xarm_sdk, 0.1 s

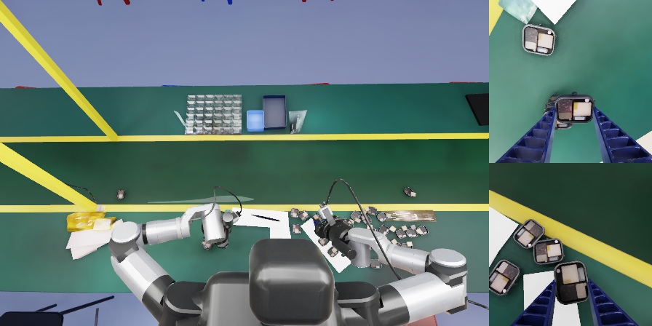R 338 -256 50, 57 30 -77, 47 -88 1, 37. L 247 183 82, 0 1 -100, -75 -66 0, 44. Camera 53 45 1259, 42 2 -91, 0 -100 -2
right.set_servo_cartesian([337.9, -255.8, 50.3, 179.4, -39.8, 28.7])
right.set_gripper_position(306)
left.set_servo_cartesian([246.7, 183.1, 81.6, -179.9, 0.4, -48.5])
left.set_gripper_position(360)

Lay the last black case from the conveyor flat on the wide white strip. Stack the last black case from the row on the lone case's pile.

right.set_servo_cartesian([310.8, -250.4, 45.4, 179.7, -39.8, 28.3])
right.set_gripper_position(0)
left.set_servo_cartesian([239.8, 208.5, 80.5, -179.9, 0.4, -47.0])
left.set_gripper_position(0)
